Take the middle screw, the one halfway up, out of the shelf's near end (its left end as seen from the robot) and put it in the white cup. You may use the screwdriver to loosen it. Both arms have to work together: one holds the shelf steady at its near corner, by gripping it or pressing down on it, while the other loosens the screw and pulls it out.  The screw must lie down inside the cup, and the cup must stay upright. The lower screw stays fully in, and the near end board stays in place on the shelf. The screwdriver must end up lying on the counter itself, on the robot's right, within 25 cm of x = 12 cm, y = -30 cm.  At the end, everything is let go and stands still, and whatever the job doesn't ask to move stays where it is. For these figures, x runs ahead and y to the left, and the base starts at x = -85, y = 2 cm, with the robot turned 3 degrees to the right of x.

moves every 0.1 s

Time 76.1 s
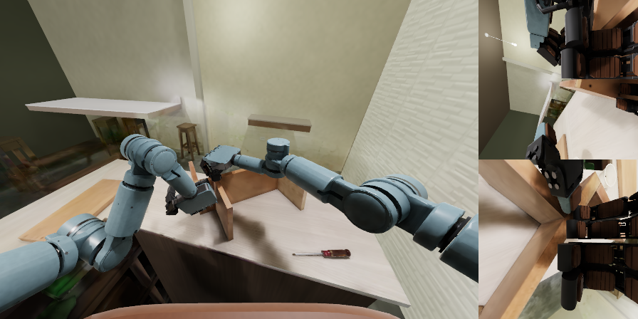C530 R472591379499600501553501415000e558546299 L450590362451478585546576546125e426583301 E500530

L501502500499500500500
L501502500
L501502501499501500496
L501502501
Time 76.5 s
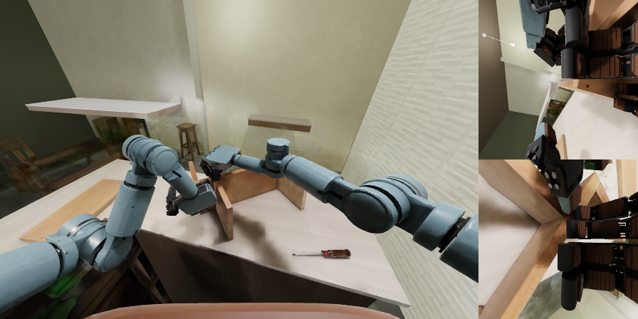C530 R472591379499600501553501415000e558546299 L451591362452480585547577544121e426583301 E500530

L500502500e504503497
Le504503497
hold
hold
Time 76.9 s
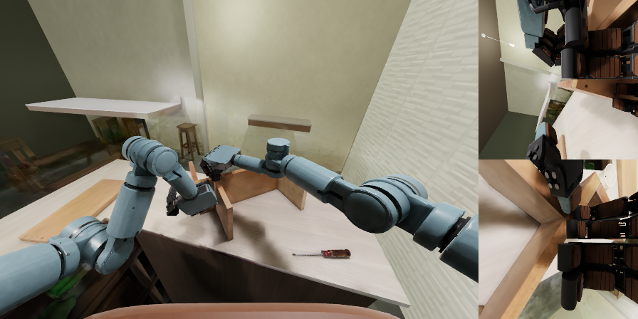C530 R472591379499600501553501415000e558546299 L451591362453480586547577544119e427583300 E500530

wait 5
L501501500
L501502500499500499500
hold
L500501500
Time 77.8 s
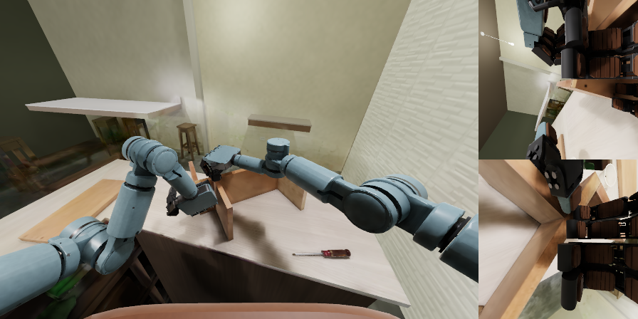C530 R472591379499600501553501415000e558546299 L451592362452481586547577544118e427584300 E500530

L501502500
L501502500499500500500
L501502500499500500494
L501502501499500500494
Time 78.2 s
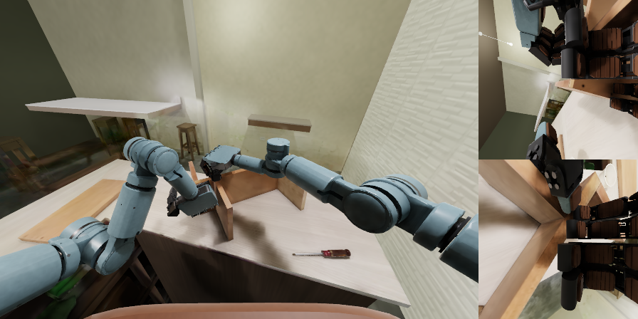C530 R472591379499600501553501415000e558546299 L451593362452482586547577543114e427584300 E500530

hold
L500501500
L501502500499501499500
L501502500
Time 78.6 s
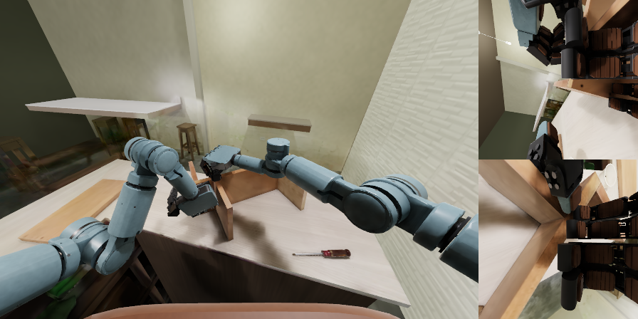C530 R472591379499600501553501415000e558546299 L451593362452483586548577542112e427584300 E500530

L500502500499500500496
L500502500
hold
hold
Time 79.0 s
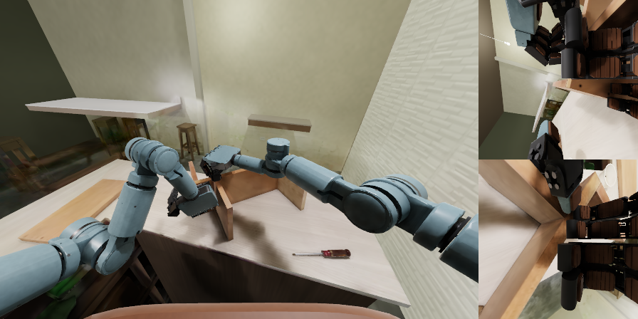C530 R472591379499600501553501415000e558546299 L451594363453484587548578541108e427584300 E500530

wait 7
L501502500
L501502500
L500502500
L500502501
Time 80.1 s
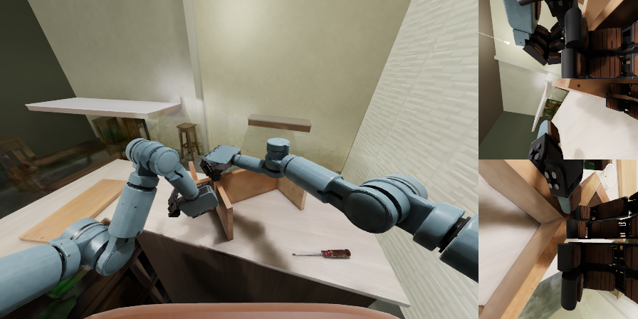C530 R472591379499600501553501415000e558546299 L452595362452484586548578541106e427584300 E500530

L501502501499501499500
hold
L500502500
L500503500
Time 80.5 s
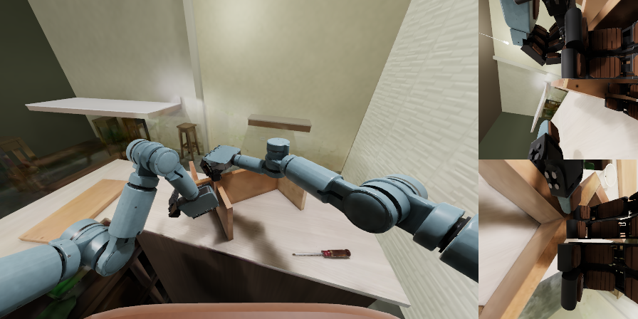C530 R472591379499600501553501415000e558546299 L452595363453485587549578540104e427585300 E500530

hold
L500502500
L500502501
L500500500
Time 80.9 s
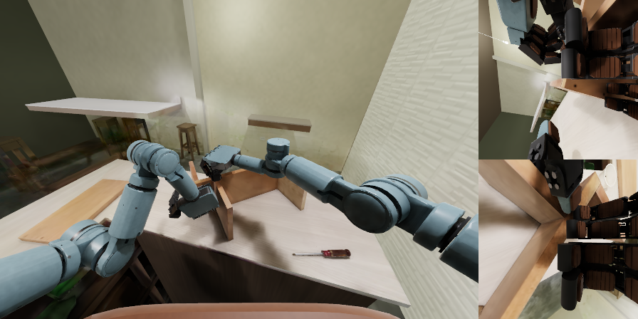C530 R472591379499600501553501415000e558546299 L452596363453486587549577540103e427585300 E500530

L500500500
hold
L500500499
L500499498
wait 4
L499499500
L498498500
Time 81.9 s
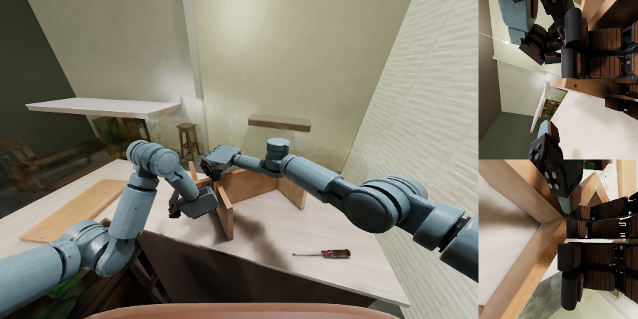C530 R472591379499600501553501415000e558546299 L452596363453485587549577540104e427585300 E500530

L498499501
L499500502
L499500501
hold
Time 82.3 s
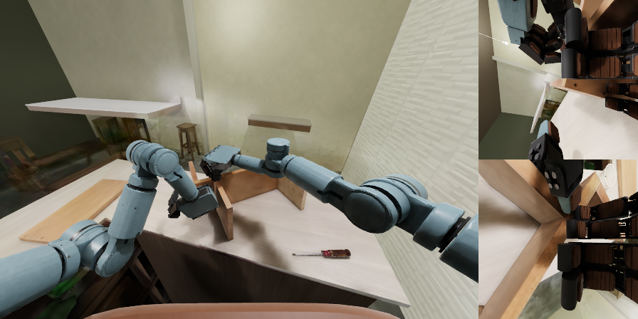C530 R472591379499600501553501415000e558546299 L452596363453485587549578539104e427585300 E500530

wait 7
R500503500 L501497497
R500503500 L502495494501499500500
R501503500 L501493496503499501511
R501502500 L500492498504499502511
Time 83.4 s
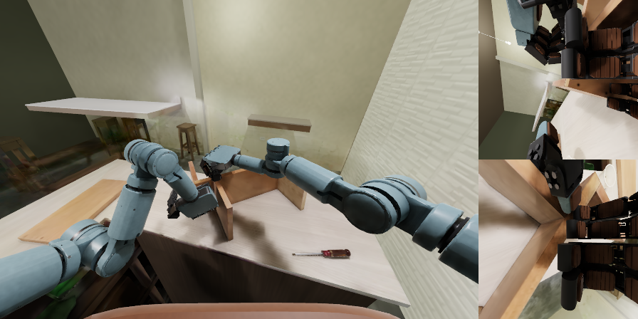C530 R472591379498600500554501416000e558547299 L451594361452483586548577542111e427585300 E500530

R500502499 L500494499502500501506
R500503499 L499495499502500500512
R501503500 L498494499503499501511
R501502500 L499494499502500501505
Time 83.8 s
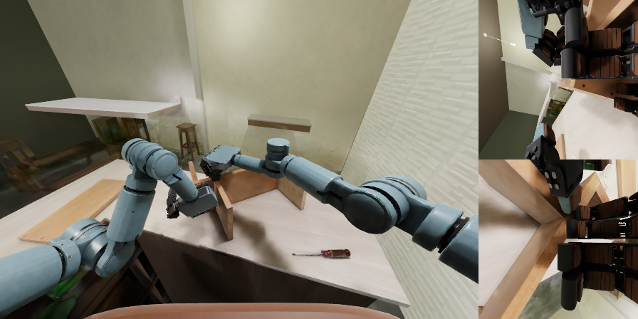C530 R472591379498600500554501416000e558547299 L451591361452479585547576545123e427585300 E500530

R501502499 L500496500
R501503499 L500496500502499500511
R500502500 L499495499502499501511
R500502500 L499495499501500501505
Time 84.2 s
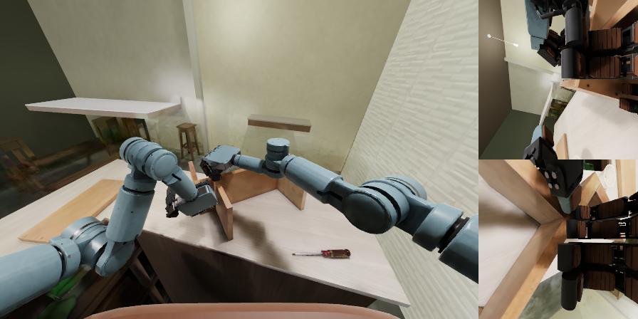C530 R472591379498600500554501416000e558547299 L451590361451477584546575547133e427584300 E500530

R501503500 L499496500
R501502500 L499497500501500500500
R500502499 L499497500
R500503499 L500498500
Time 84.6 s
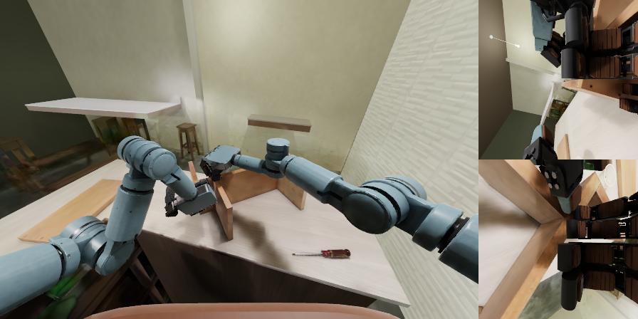C530 R472591379498600500554501416000e558547299 L451588361451476584546575548133e427584300 E500530

R501502500 L500498499501500500512
R501502500 L500497499502500501512
R501503500 L499497500501500501505
R501502500 L499498500
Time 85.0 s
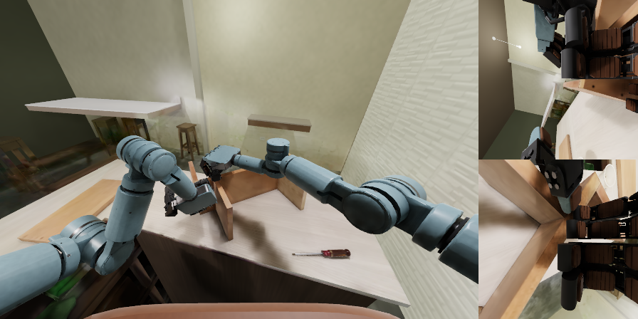C530 R472591379498600500554501416000e558547299 L451587360451474583545574550143e427584300 E500530

R501502499 L500498500
R500503499 L500497500501499500500
R500503499 L499497500
R501502500 L500498500
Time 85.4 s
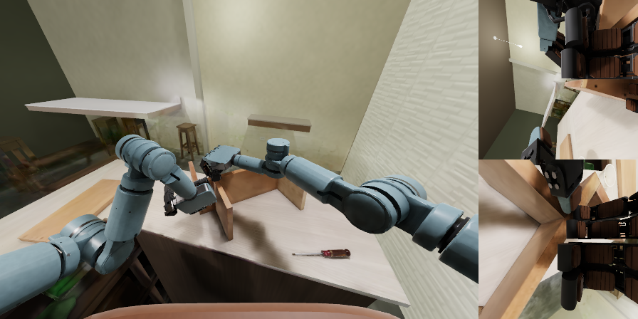C530 R472591379498600500553501416000e558547299 L450586361451473583544574551143e427583300 E500530

R501502500 L500498500501500500500
R500503500 L499497500
R501502500 L499498500
R501502499 L500498500
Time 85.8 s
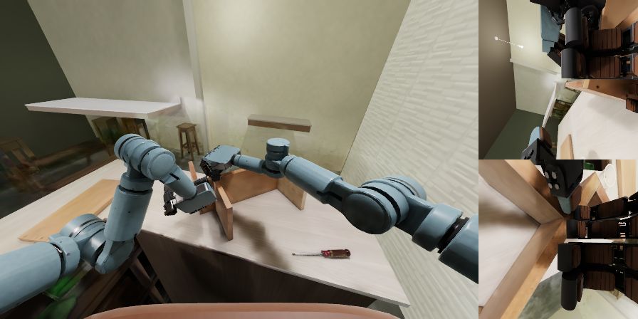C530 R472591379498600501554501416000e558547299 L450585360451472582544574551143e427583301 E500530

R500502499
R500502500
R501503500
R501503500
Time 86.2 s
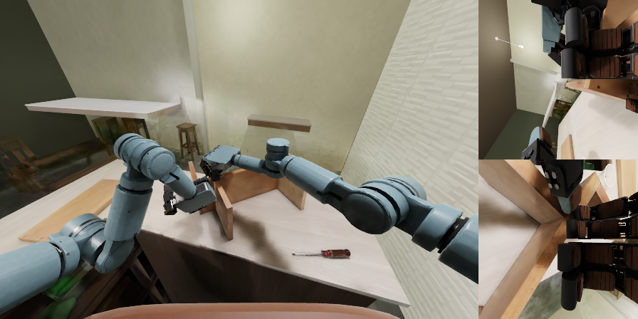C530 R472591379498600500554501416000e558547299 L450585360451472582544574551143e427583301 E500530

R501502499
R501502499
R500503500
R500503500
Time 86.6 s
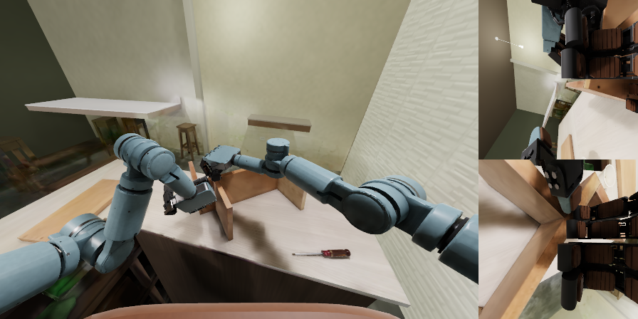C530 R472591379498600500554501416000e558547299 L450585360451472582544574551143e427583301 E500530

R501502499
R501502499
R501502500
R501503500
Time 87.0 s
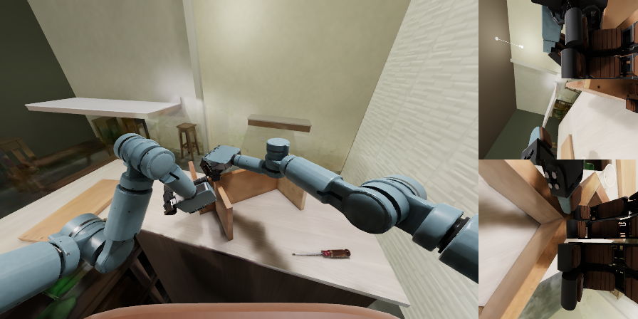C530 R472591379498600500554501416000e558547299 L450585360451472582544574551143e427583301 E500530

R500503499
R500502499
R501502500 L499500501
R501502500
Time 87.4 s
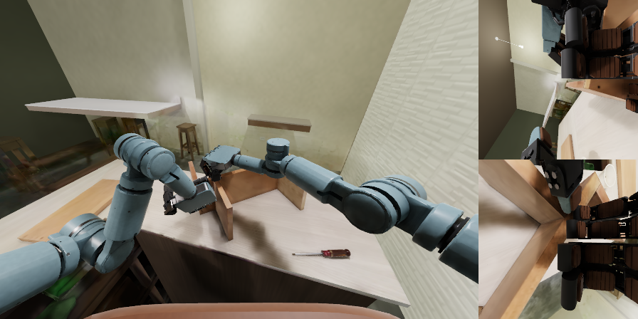C530 R472591379498600500554501416000e558547299 L450585360451472582544574551143e427583301 E500530

R500502499 L499500502
R500503499 L499500502
R501503500 L498500502
R501502500 L498500502
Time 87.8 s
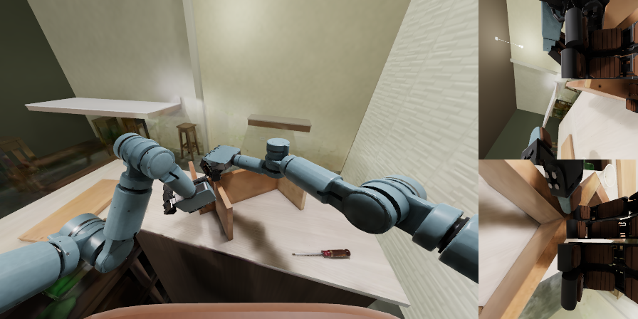C530 R472591379498600500554501416000e558547299 L449585361451472582544574551143e427583301 E500530

R501502500 L499500502
R500502499 L499500502
R500502499
R501502500
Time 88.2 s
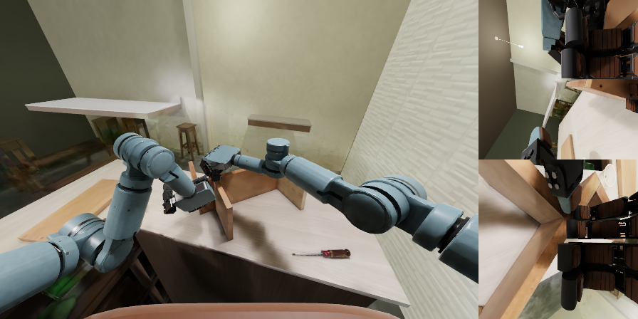C530 R472591379498600500554501416000e558547299 L449585361451472582544574551143e427582301 E500530

R501503500
R501503499
R501502499
R500502500
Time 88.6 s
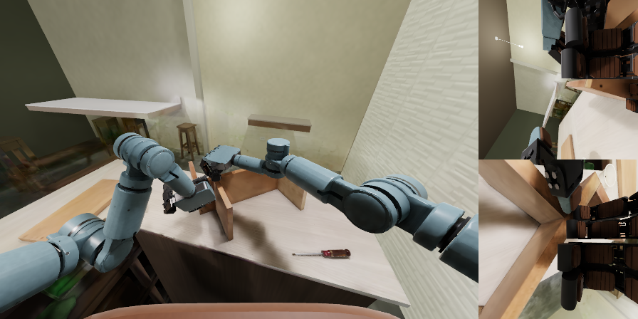C530 R472591379498600500553501416000e558546299 L449585362451472582544574551143e427582301 E500530

R500502500
R501503500
R501503500
R500502499
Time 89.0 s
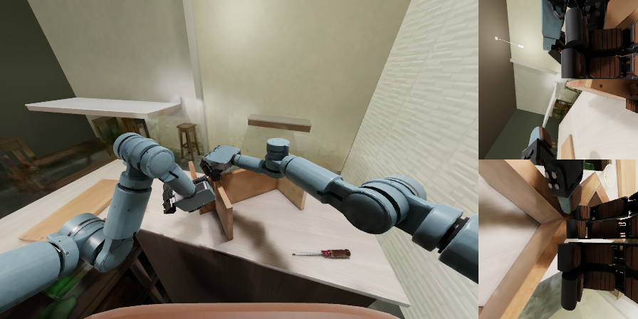C530 R472591379498600500554501416000e558547299 L449585362451472582544574551143e427582301 E500530

R500502499 L501501500
R501502500 L502502500
R501502500 L502502500
R501503500 L501502501499500500496
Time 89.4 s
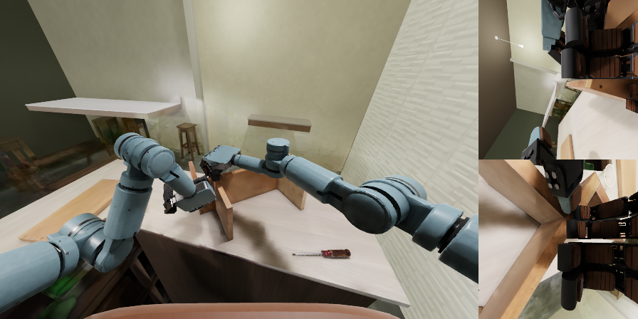C530 R472591379498600500554501416000e558547299 L450585362451473582544574551143e427582301 E500530

R501503500 L501503501
R501502499 L501503500
R500502499
R500502499 L501502500499501500500
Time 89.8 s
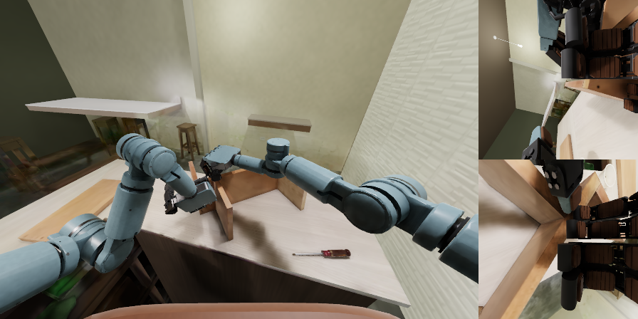C530 R472591379498600500553501415000e558547299 L450586362451473583544574550140e427583301 E500530

R501502500 L501503501
R501503500 L500502501
R501503500 L500502500499500499495
R501502500 L500502500499500499495
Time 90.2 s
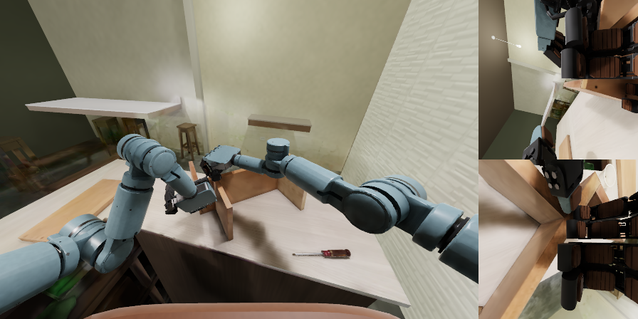C530 R472591379498600500553501415000e558547299 L450587362451474583545574549136e427583301 E500530

R500502499 L501502500
R500502499 L501502500
R501502500 L500502501
R501503500 L501502501499501500500
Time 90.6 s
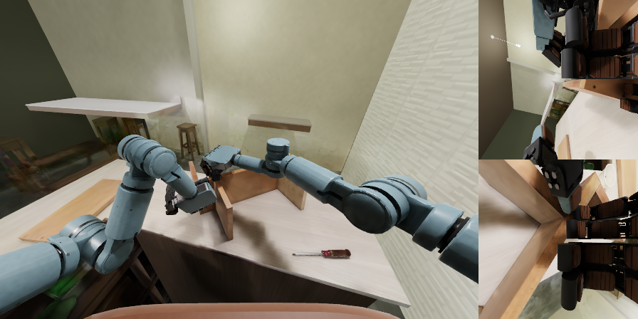C530 R472591379498600501553501415000e558547299 L450588362451475584546575549133e427583301 E500530

R500503499 L501503500e505502497
R500502499 Le505502497
R501502500
R501502500
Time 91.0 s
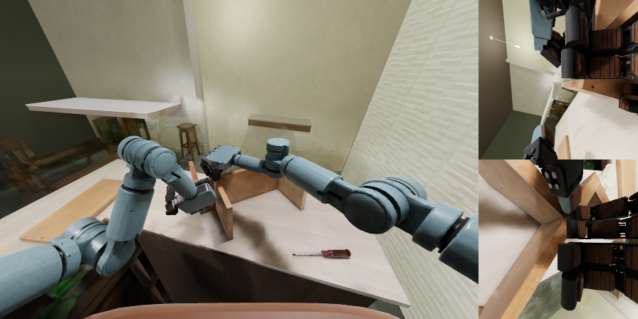C530 R472591379498600500553501415000e558547299 L451588362452475584546575548132e428584300 E500530

R501503500
R500503499
R500502499
R501502500
